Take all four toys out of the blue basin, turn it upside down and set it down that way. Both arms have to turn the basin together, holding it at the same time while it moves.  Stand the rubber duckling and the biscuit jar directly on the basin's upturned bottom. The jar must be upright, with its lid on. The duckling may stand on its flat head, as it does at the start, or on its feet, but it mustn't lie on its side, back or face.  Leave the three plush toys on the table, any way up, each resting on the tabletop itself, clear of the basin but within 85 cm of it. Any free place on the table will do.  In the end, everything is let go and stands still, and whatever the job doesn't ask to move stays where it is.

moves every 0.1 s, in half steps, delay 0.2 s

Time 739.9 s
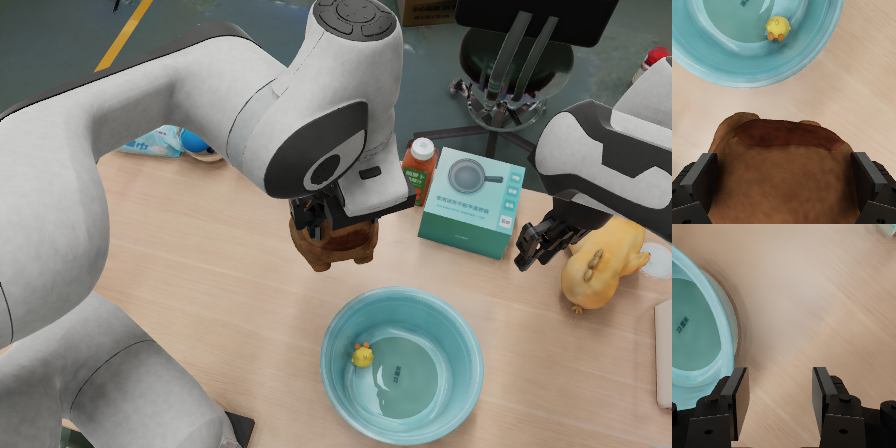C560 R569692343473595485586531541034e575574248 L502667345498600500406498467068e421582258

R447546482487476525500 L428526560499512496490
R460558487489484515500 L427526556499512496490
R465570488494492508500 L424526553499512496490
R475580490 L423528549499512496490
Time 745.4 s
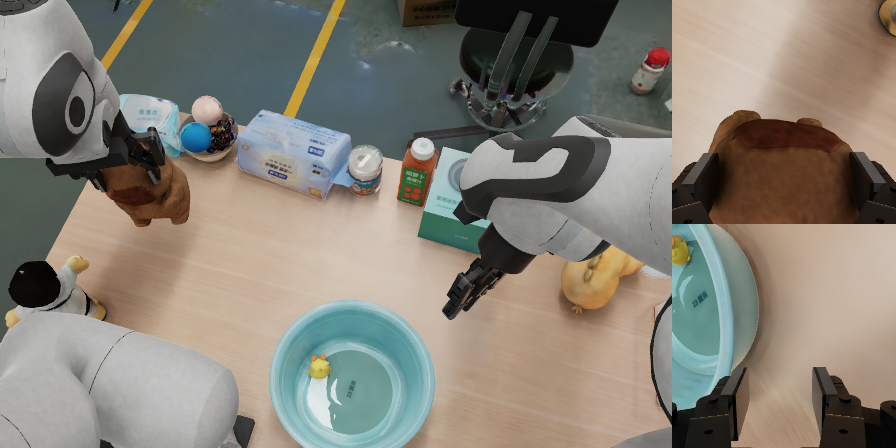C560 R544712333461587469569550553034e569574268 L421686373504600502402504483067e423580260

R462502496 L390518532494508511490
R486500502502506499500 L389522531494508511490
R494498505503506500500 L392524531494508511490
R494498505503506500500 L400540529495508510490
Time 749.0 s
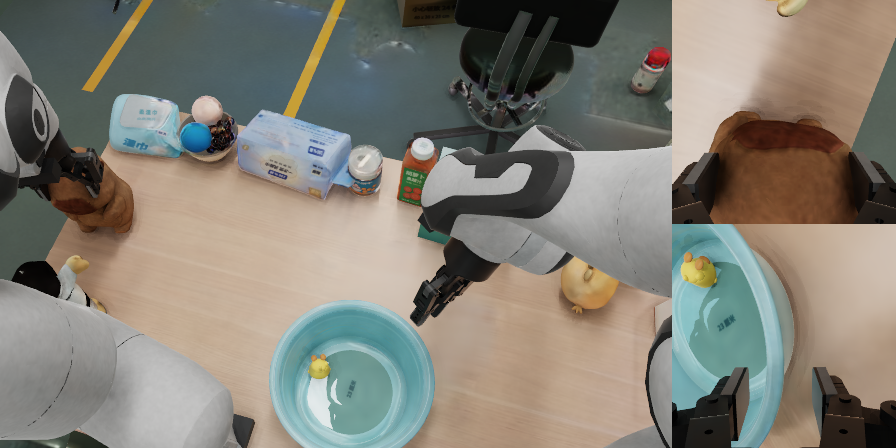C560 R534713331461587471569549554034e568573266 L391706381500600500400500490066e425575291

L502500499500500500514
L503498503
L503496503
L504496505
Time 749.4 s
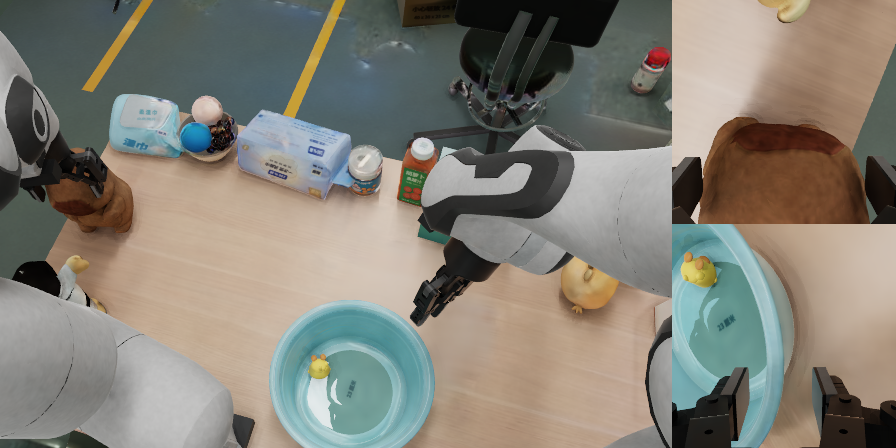C560 R534713331461587471569549554034e568573266 L391706380500600499401500490085e425575292

L504496505
L504496505
L504496505
L503496503
L503496503
R489520494 L501468502
R477538486 L501438502
R477540486 L502436499
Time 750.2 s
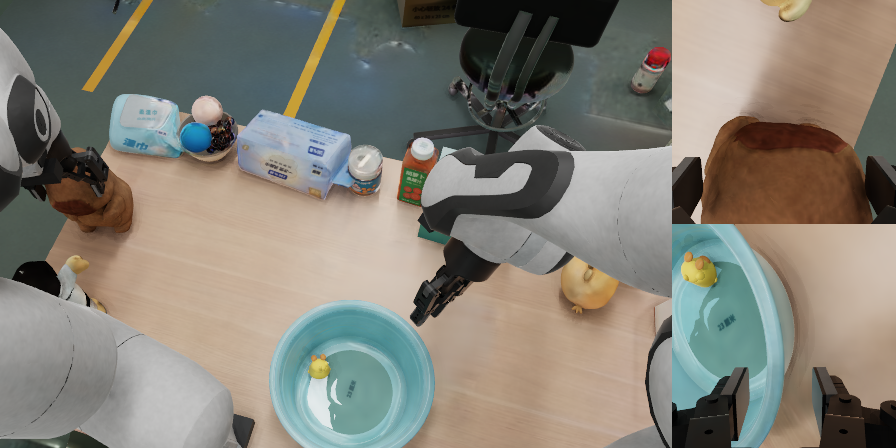C560 R534713331461587470569549554034e567573267 L391706381499600499400499490085e425575291

R477550483 L506418498503500495500
R480554483 L509408492502500493500
R482552486 L512406489502500493500
R489540491 L529420491502486496500
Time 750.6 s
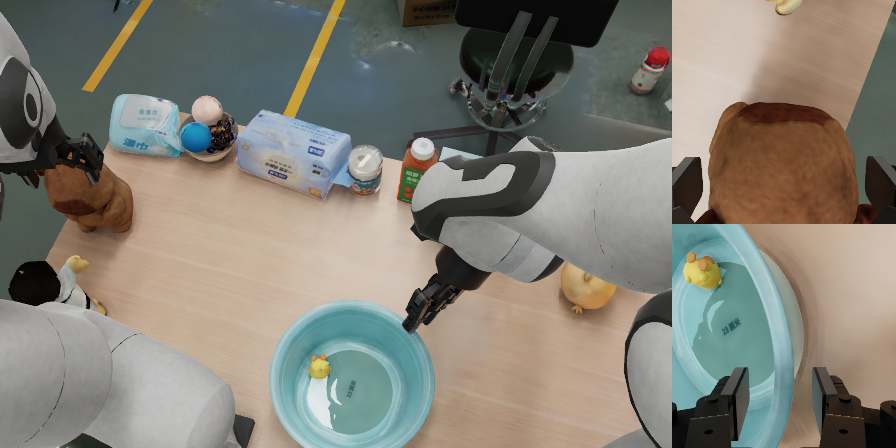C560 R531717329460586469568550553034e565574270 L391698382497600499400497490085e424575285

R493526495 L543440492502474496500
R497514500 L564464491502460496500
R497508503 L578482492500454497500
R498506504 L590494490499450496500
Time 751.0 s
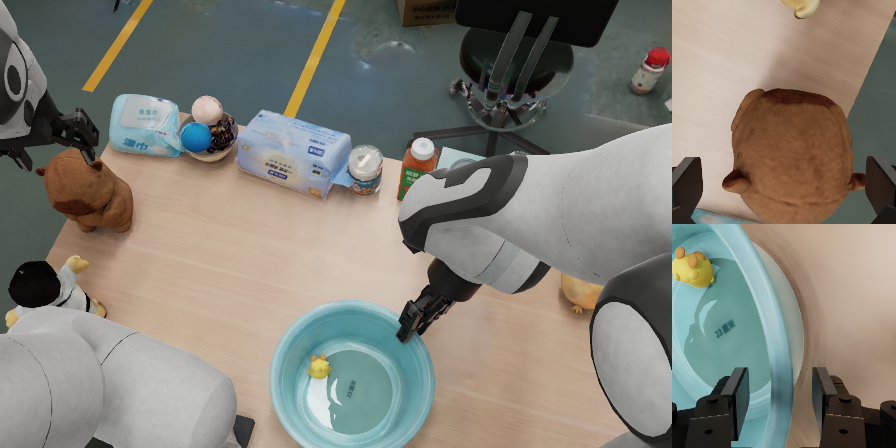C560 R529722327461587469568550553034e562575274 L394687383498600500402498482085e423576277

R498506504 L597500489500448494500
R498506501503502497466 L599498488499446493500
R499504498502500499466 L599496488501446492500
R499504496500500497469 L599494488502446490500
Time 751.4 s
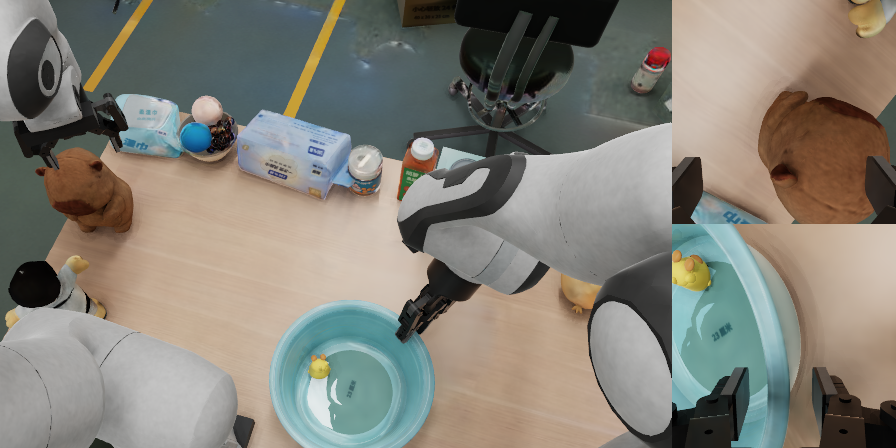C560 R529722328461587470569549553033e562575274 L406685384496600500409496458085e425576275

R500502497499500498483 L596494488502446490500
R502502499499500498488 L596494488502446490500
R502502499499500498488 L590494488501448492500
R502502499499500498488 L569496488501462492500
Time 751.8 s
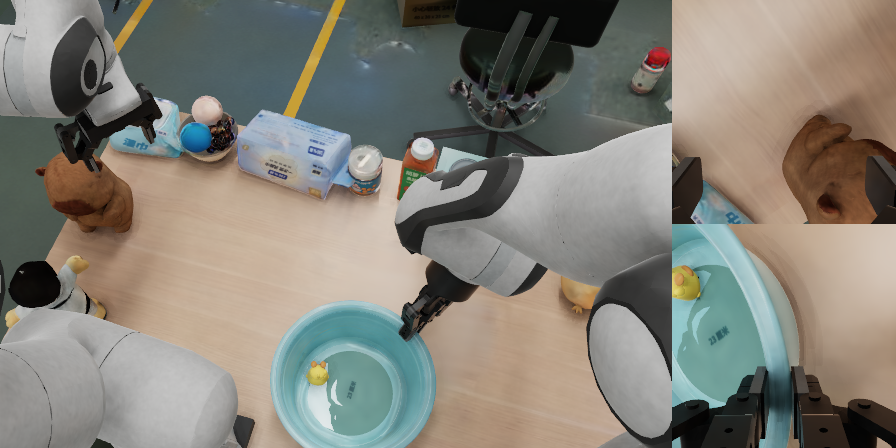C560 R529722328461587470569549554012e562575274 L420685385496600500425497434085e427575275

L559496485501466492500
L552498486499470490500
L548498488499470490500
L545498487499474490500
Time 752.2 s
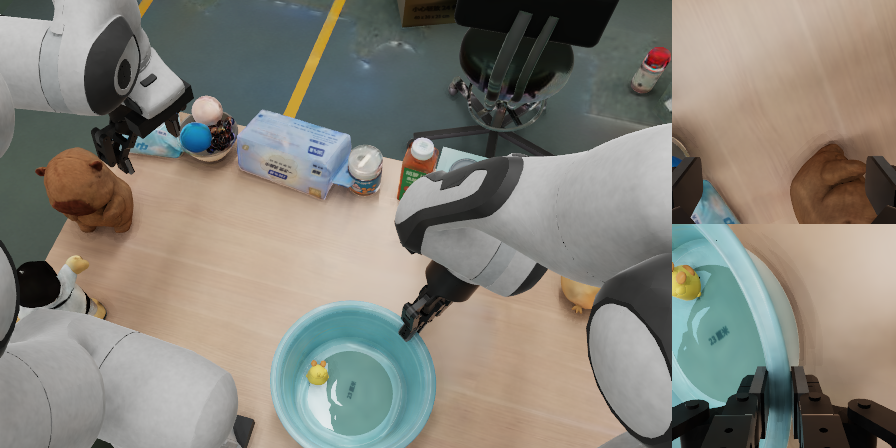C560 R529722328461587470569549554012e562575274 L430684386496600500440498420085e430575275

L533498487499482493500
L531500486499486493500
L528500486499486493500
L529500488498486491500
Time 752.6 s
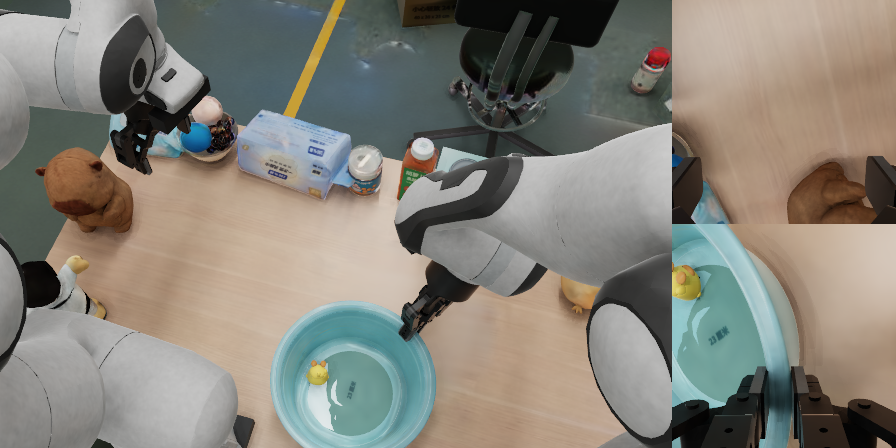C560 R529722328461587470569549554012e562575274 L435683386497600501449499414085e431575275

L529500488498486491500
L529500488498486491500
L526502488499488493500
L521502487499492493500
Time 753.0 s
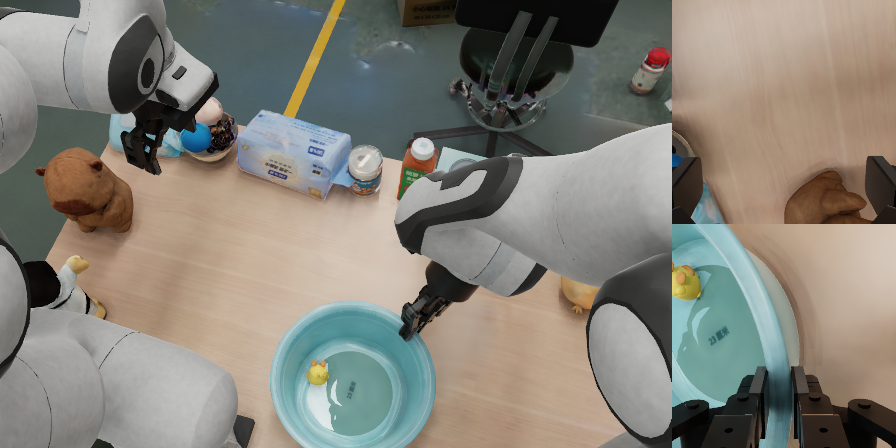C560 R529722328461587470569549553012e562575274 L438683386497600501455499411085e431575275

L516502488499496493500
L512502489498498491500
L511502488498498491500
L511502488498498491500
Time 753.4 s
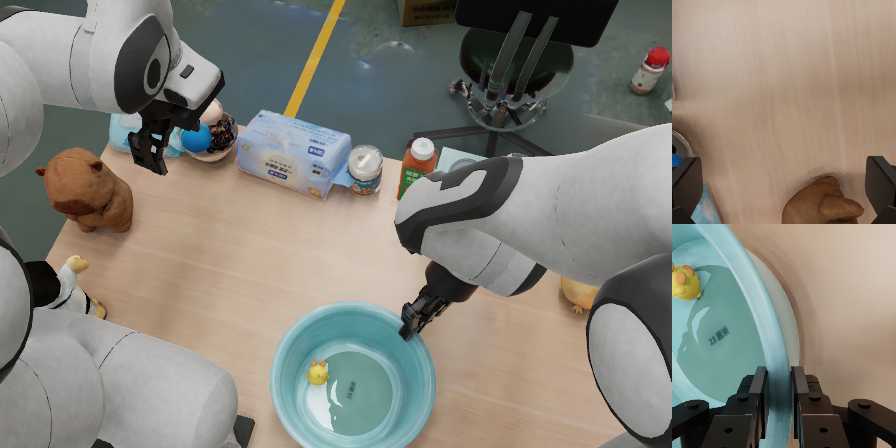C560 R529722328461587470569549553012e562575274 L439683386497600501458499409085e431575275

L509502489499498493500
L506502489
L503500492
L502498493
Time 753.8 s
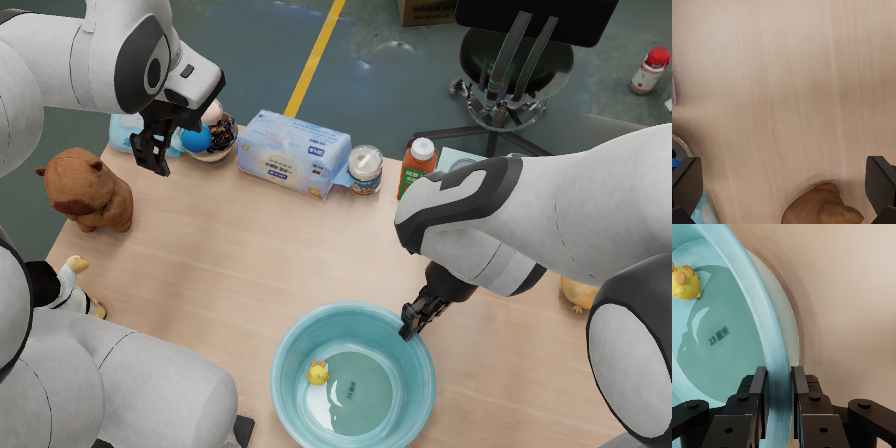C560 R528722328461587470569549553012e562575274 L440683385499600500459500409085e431575275

L502496496
hold
hold
hold
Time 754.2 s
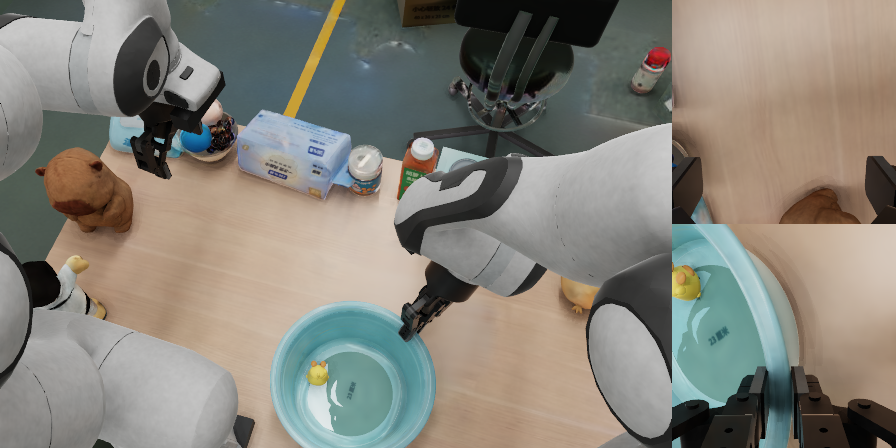C560 R528722328462587470569549553012e562575274 L441684384500600500460500408085e431575274

hold
hold
hold
R506498513500510500490 L511506498499490498500
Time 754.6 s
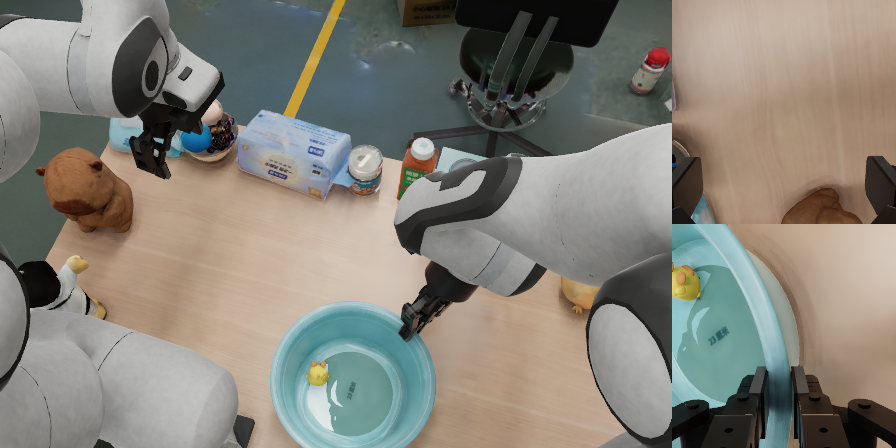C560 R528722328462587470569549553012e562575274 L441683384500600501459501409085e431575273

R512496526500522500490 L526512496500482497500
R518496542500532500490 L543518492502468496500
R523496557501540502490 L557524490502456496500
R522494568504546502490 L567528489503448495500
R521494575505548503490 L572530488505444493500
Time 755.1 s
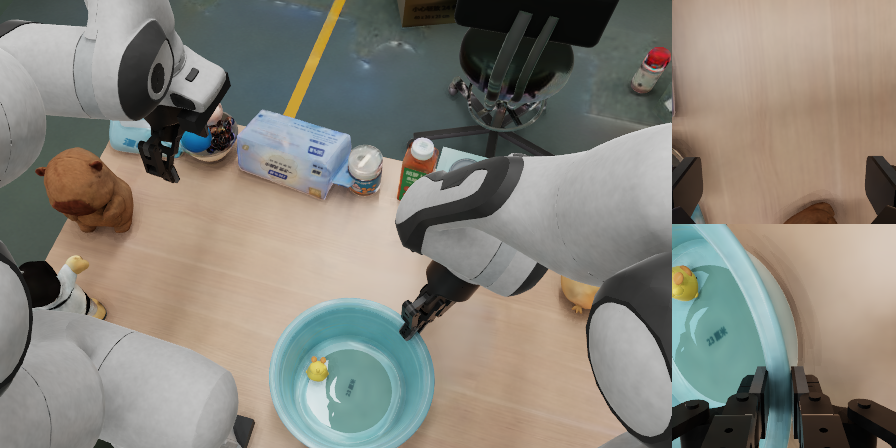C560 R529722329461588471573548548012e562575274 L445684383502600500466501406085e432575273

R516492576505548503490 L570530489506442495500
R512490574504548505490 L570528489506442495500
R509488574504548505490 L572528488505442493500
R506488574504548505490 L572526488506444492500
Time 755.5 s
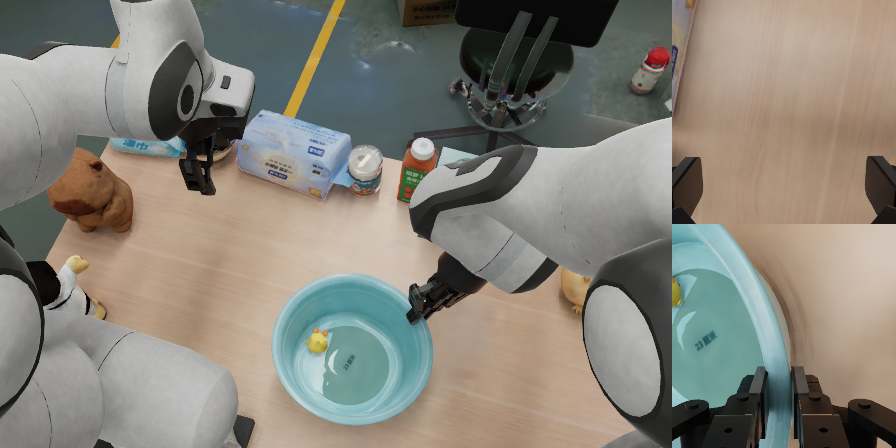C560 R532723336457588480582547532012e562575276 L455689381505600502491502400085e434575273

R505486573505548506490 L572526488506444492500
R502486572505548506490 L574526488506444492500
R499484572505548506490 L576526487505444493500
R495484571502548506490 L577528488505444493500
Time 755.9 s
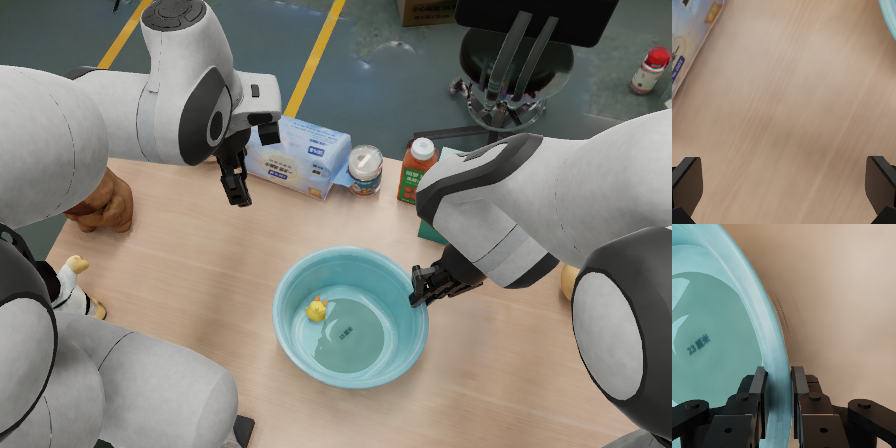C560 R534723343455589490587546514012e561576278 L465692378508600506518504402085e436575273

R491482572502546506490 L577530488503444492500
R487482570505546506490 L577532491505444490500
R484486570505544506490 L574536494503444492500
R481488567505542506490 L571540496503444492500
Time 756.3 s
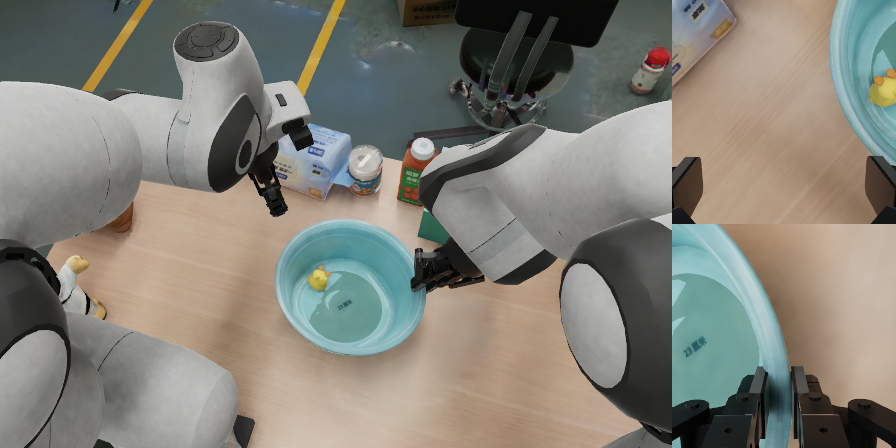C560 R534724349454589500589546496012e559576279 L475695376509599510544505410085e438574272

R484486554505532506490 L575550498502444490500
R487486543504520505490 L578558501502444490500
R489486533504512505490 L576566502499446490462
R490484528504510505490 L573568505499448490462
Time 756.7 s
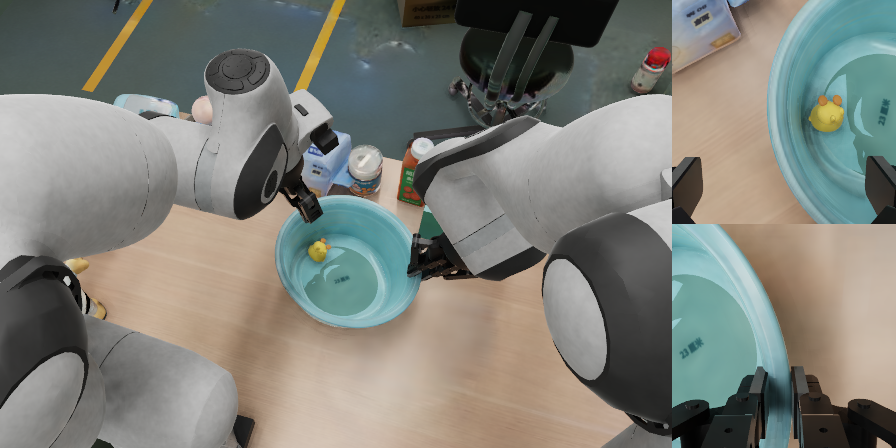C560 R533724355454589508587546482012e557577281 L484699374510598516567506426085e442574274

R490486525505508506490 L555558508499460493463
R490486525505508506490 L547554512499464493478
R490486522504506505490 L540546513499468493493
R493486517505502503490 L540542515499470493500
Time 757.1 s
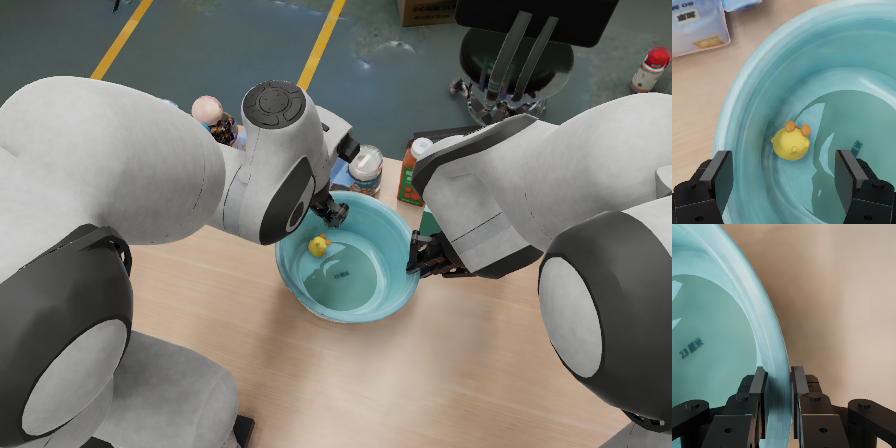C560 R533724356454588509586547479012e557577282 L492706373509598520582504443051e447573281

R496488511 L540538515499474496500
R498490504 L536530514499482496500
R499494498 L534526515499484496500
R500494497 L534526515499486496500
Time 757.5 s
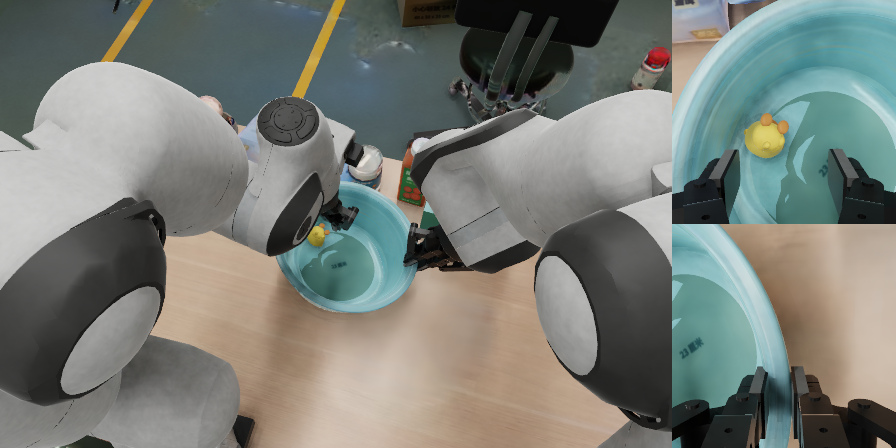C560 R532723359453588512585548477012e557577282 L495711373508597522590503456047e451573287

R502496496 L535526512499486496500
R502496496 L537528512500486494500
R502496496 L539528511499486493500
R502496496 L535524509498488494500
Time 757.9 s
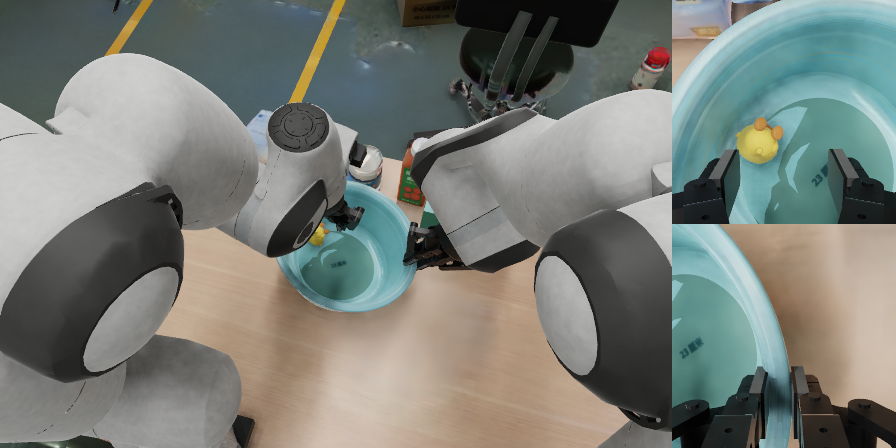C560 R532723359453588512585548478012e557577282 L496713373507597523592503461047e453573290

R502496496 L532520509498492494500
R502496496 L529514509498496494500
R502496496 L529512509498498494500
R502496496 L528512508498498494500
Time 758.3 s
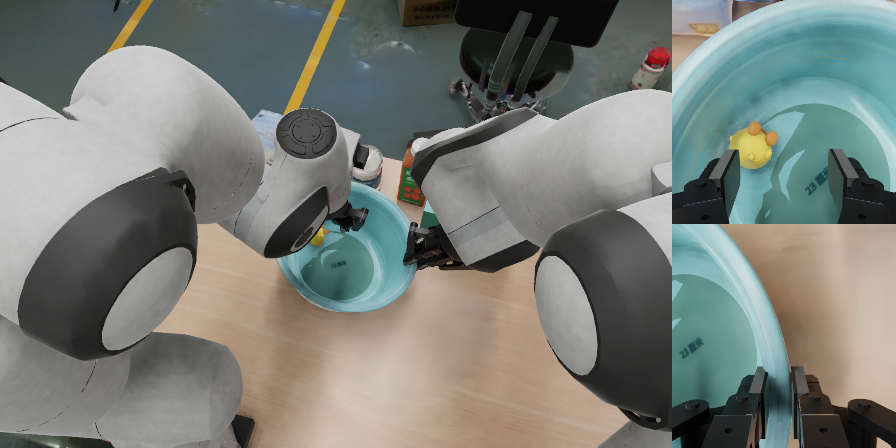C560 R532723359453588512585548479012e557577282 L497715374506597523594503465047e455573293

R502496496 L528512508498498494500
R502496496 L525512504498498494500
R502498496 L518512503
R502498496 L508508501
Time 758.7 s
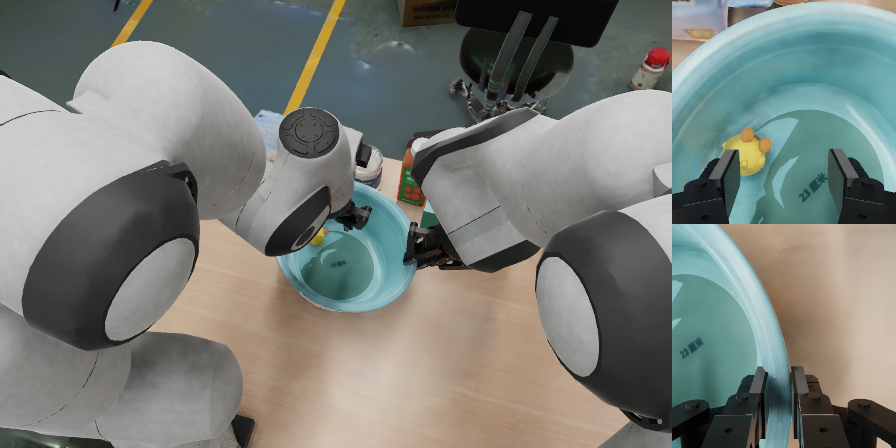C560 R532722359453588512585548479012e557577282 L499715374507597524594502466047e455574294

hold
L496498501
L496494501
L496494498
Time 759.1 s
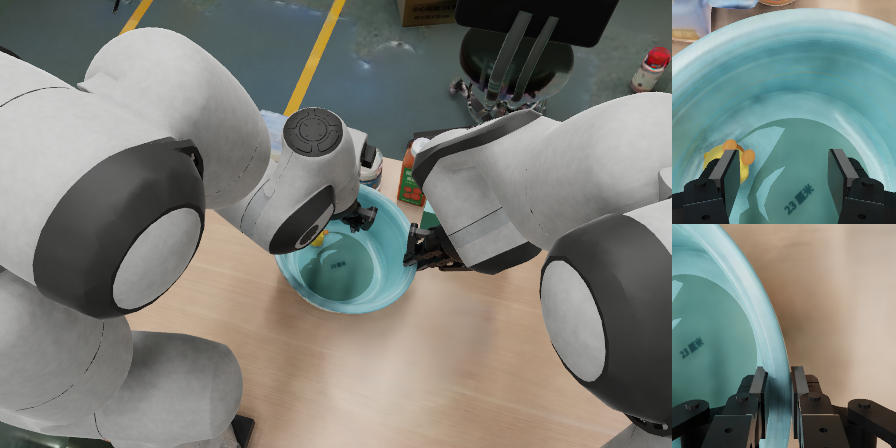C560 R532722358453587512585549479012e557577281 L501717375509597522594499466047e455574298

L496494498
L497494497
L497494497
L497494497
L497494497
L496494498
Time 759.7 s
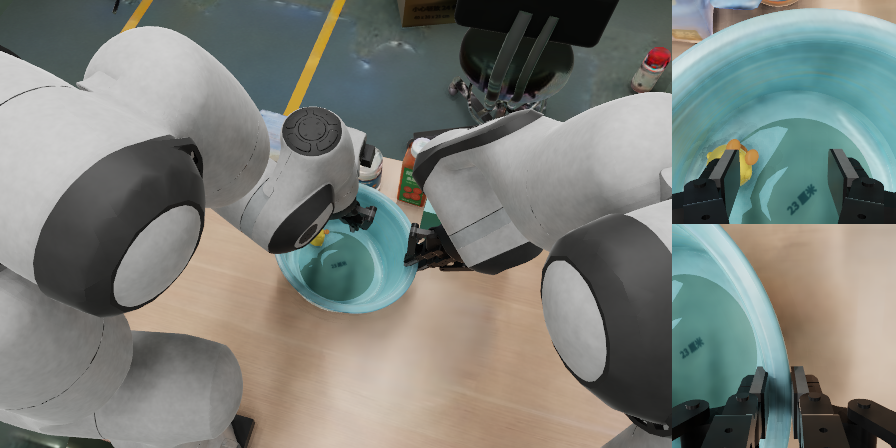C560 R532722358453587512585549479012e557577281 L501717375509597522594499466047e455574299

L494494500
L494496500
L495498497
L495500497
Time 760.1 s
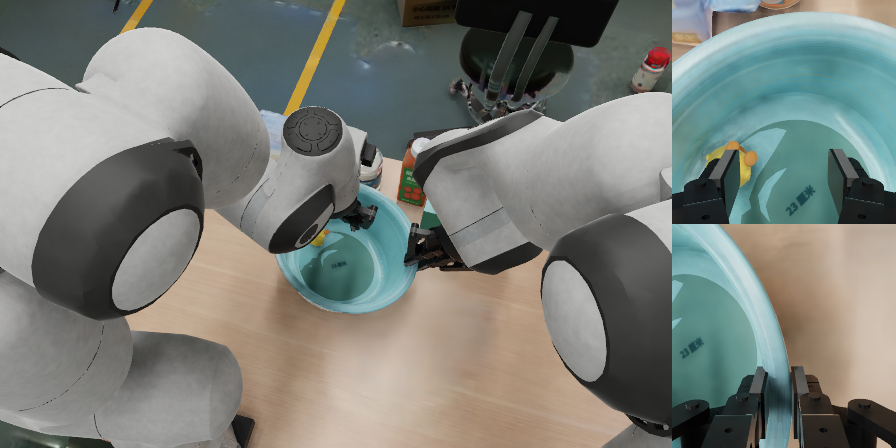C560 R532722358453587512585549479012e557577281 L501716375509597523594499466047e455574298

L496502495
hold
hold
hold
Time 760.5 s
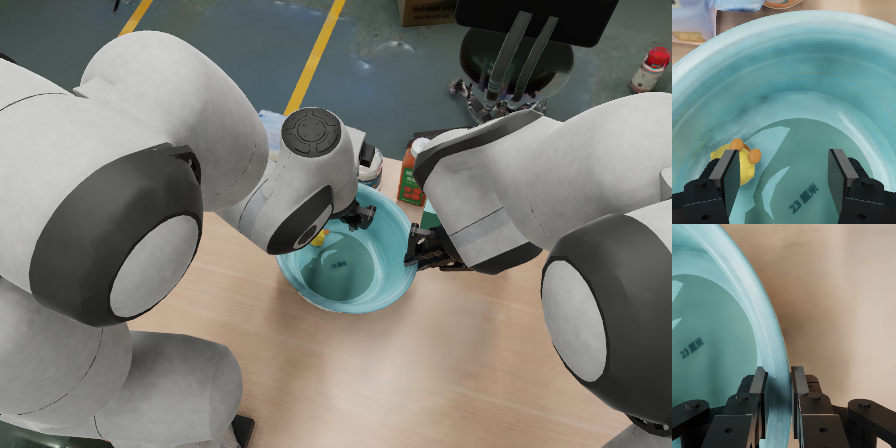C560 R532722358453587512585549479012e557577281 L500716375509597523594500466047e455574297

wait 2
R498502501499500496490 L500502500498490501500
R501502502501500492490 L498504501497482503500
R501502502499500487490 L495506504494466505500
R497502500500500484490 L494504508491456505500
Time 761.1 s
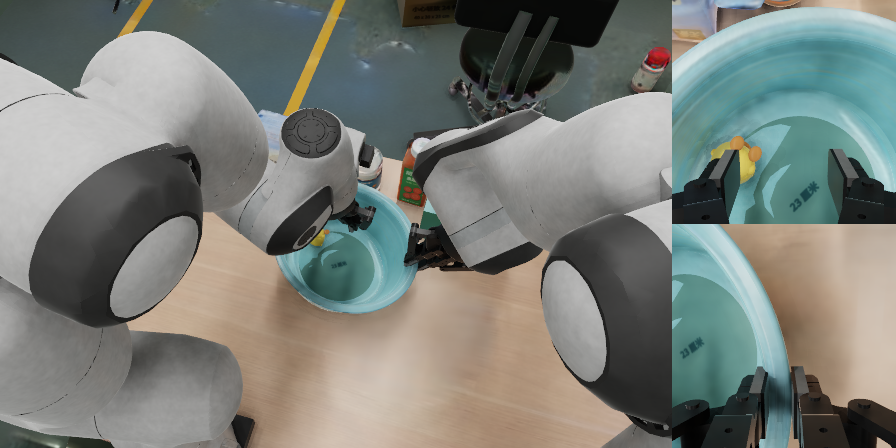C560 R532722359453588512585548479012e557577281 L500716374508597523595500467047e455574297

R492502497498502483490 L493504514491448505500
R490502495498502483490 L493502517491446505500
R489502494498502483490 L495506515491446505500
R492502491498504483490 L498508515491446505500
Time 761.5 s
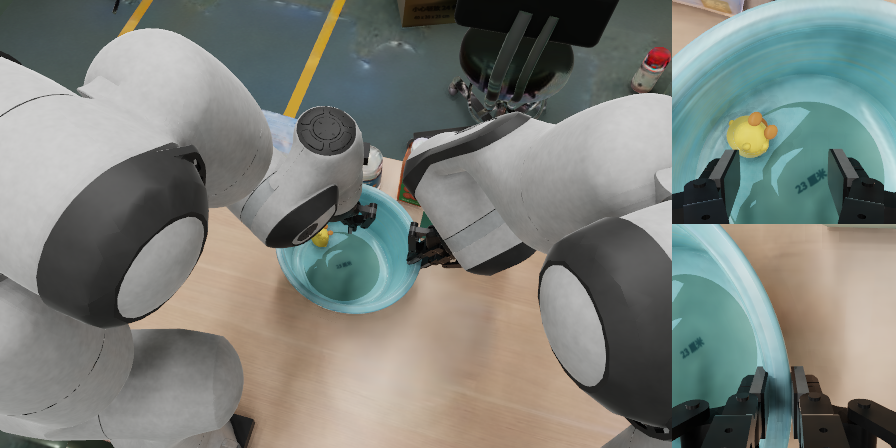C560 R533722360459590513588543480012e557577281 L499717373501598520599502488047e456574297

R494504490498504483490 L499510514490446504500
R495502488500504484490 L503514513490446504500
R495502488498502489490 L506518513489446502500
R495502488499502493490 L508522512487444501500
